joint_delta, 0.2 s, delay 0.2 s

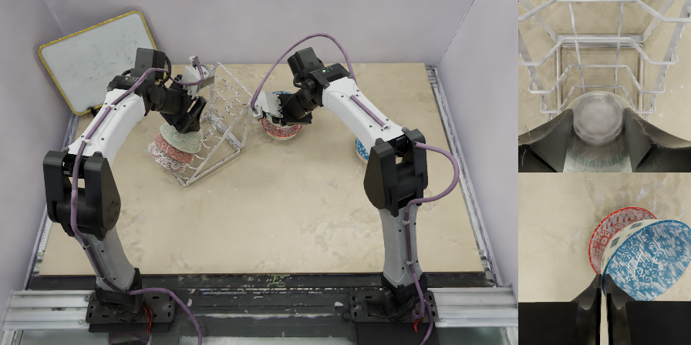R joints 24 124 113 -57 -19 -75, 451 -71 126, 19 45 -87, 94 16 29, 2. L joints -9 105 91 -42 26 34, 437 181 158, 41 -51 -76, -78 -62 0, 52. Camera -165 15 963, 48 -1 -87, 0 -100 1

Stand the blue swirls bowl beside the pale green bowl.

R500495498510500495498 L491516522482484499460
